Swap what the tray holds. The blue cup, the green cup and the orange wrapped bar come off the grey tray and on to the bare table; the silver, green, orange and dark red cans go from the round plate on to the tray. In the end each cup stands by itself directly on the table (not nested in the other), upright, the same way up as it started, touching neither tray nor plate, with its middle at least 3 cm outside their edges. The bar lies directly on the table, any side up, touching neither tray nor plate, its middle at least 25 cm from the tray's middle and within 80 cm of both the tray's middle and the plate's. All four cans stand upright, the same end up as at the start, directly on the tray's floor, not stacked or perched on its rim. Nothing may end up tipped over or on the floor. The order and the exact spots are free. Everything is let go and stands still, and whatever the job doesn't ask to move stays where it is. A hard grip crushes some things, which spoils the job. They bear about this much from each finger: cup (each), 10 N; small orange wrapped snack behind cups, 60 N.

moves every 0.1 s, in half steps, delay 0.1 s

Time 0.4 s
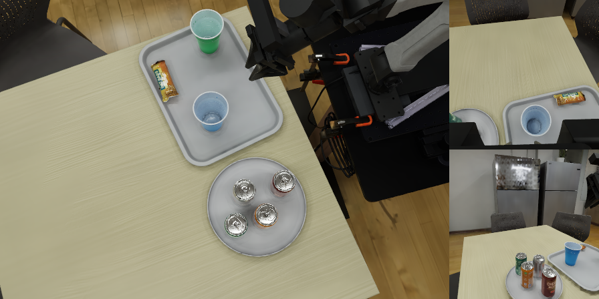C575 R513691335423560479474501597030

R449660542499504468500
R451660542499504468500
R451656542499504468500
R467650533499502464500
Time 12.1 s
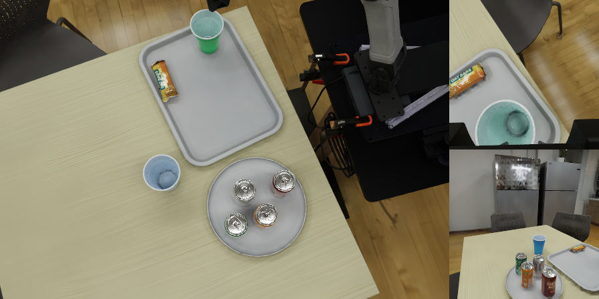C575 R492737406439580499513512599034

R500502500500494500500
hold
hold
hold
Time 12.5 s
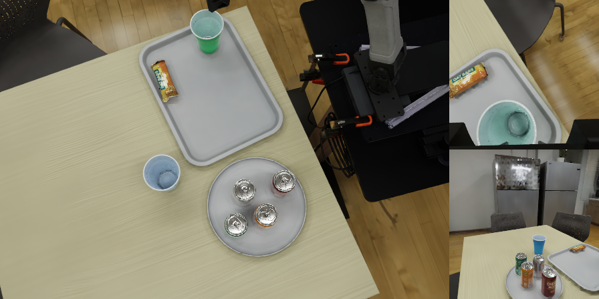C575 R492737406439579497511511599034

R500504500
R502504500
hold
hold
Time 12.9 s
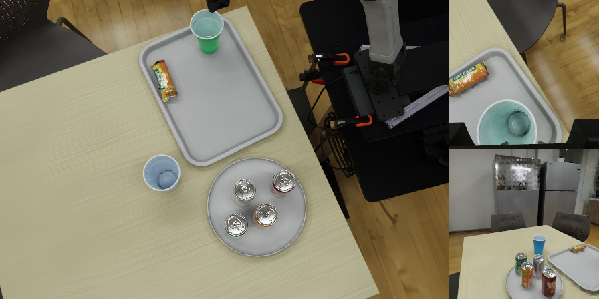C575 R492737406439579496509512599034

hold
R490516508502500502500
R478532513502500504500
R473554517
R478564515
